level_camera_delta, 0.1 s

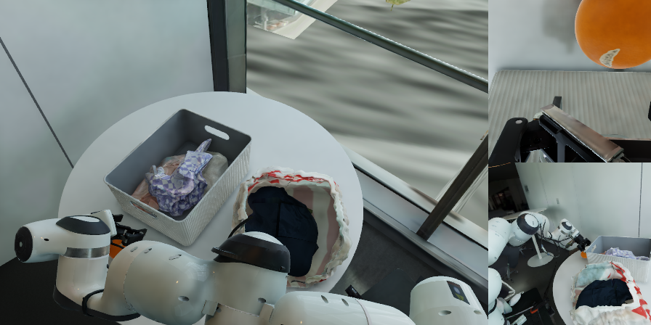R -318 895 534, 36 75 56, -85 0 53, 88. Camera 969, 0 76 65, 100 0 0

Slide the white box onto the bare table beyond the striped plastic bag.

R507500504500500500499
